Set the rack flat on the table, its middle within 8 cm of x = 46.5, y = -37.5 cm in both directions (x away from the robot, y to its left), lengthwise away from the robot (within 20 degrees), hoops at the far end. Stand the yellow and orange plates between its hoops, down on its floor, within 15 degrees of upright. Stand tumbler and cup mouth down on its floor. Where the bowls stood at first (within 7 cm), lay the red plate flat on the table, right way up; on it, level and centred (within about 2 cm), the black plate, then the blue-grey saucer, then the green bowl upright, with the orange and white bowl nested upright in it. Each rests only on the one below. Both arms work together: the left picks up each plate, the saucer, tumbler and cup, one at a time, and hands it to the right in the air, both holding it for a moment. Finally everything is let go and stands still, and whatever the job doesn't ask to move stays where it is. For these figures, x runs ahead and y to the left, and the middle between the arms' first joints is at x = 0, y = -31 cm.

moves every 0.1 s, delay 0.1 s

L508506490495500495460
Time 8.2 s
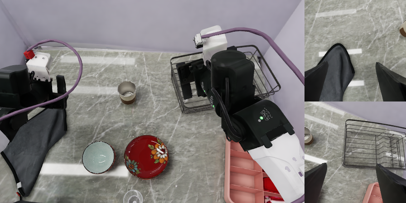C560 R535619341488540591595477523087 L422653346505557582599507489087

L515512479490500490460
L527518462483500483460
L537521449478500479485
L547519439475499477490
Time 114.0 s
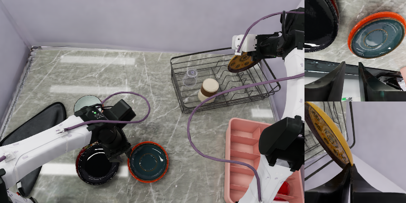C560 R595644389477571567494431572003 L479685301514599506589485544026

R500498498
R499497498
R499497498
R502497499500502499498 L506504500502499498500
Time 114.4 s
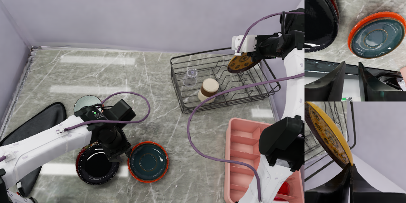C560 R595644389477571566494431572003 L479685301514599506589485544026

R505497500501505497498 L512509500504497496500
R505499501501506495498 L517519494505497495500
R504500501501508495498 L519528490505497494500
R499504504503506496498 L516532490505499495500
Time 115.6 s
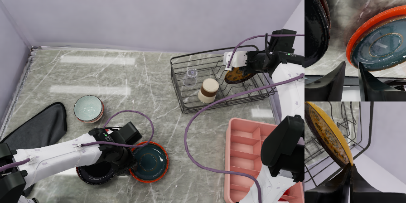C560 R596661386485573566494432573003 L484701293518598508588481543026

R498519504503501500498 L497510501
R498516502502501501498 L497510501
R498514500500501501498 L497509501
R498507501 L497508500
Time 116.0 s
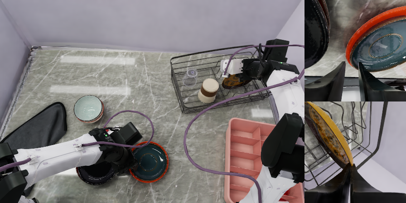C560 R596670385485574566494433574003 L484702294517598508588481543026

R498502502 L498505500
R498501502
R498501501
R498501501
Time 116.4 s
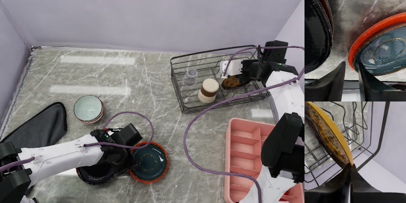C560 R596670385485573566494432573003 L484703294516598508588482543026

R498502501
R498502501
R498502501
R498502500
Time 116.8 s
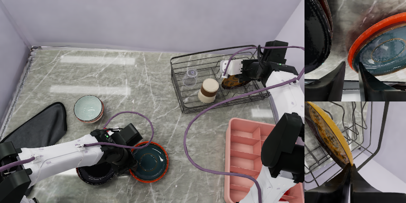C560 R596670386485573567495432573003 L484703294516598509588482543026

R498502500
R498502500
hold
hold
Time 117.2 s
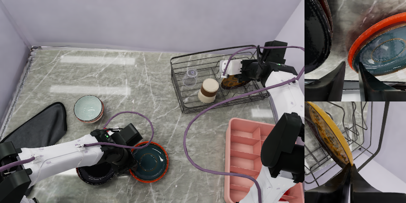C560 R595670386485573567495432573003 L484703294516598509588482543026

hold
hold
R500501500500500500514 L499500500500500500474
R500501500500500500514 L499500499500500500474
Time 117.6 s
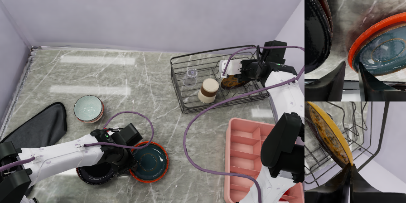C560 R595670386485573567495432573004 L484703294516598509588482543017

R501501500500500500512 L499500499500500500484
L498500498499501501492
R500502498 L498500498499501501492
R500502498 L498500498499501501492
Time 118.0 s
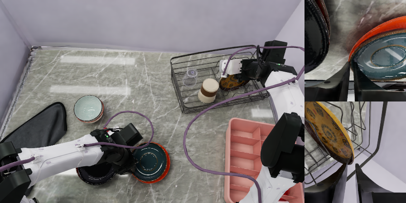C560 R595669386485572567495431573016 L484703294517598509588481544009

R500502498
R500502498
R500502498
R500500494
R501497490497499501500
R502489483497499501500
R503480479496499501500
R503471478
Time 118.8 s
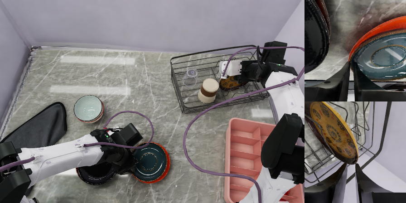C560 R595669384485574566495433574016 L484703294517598509588481544009

R504466478
R506466486501499500500
R508465495504499500500
R505473500504499500500
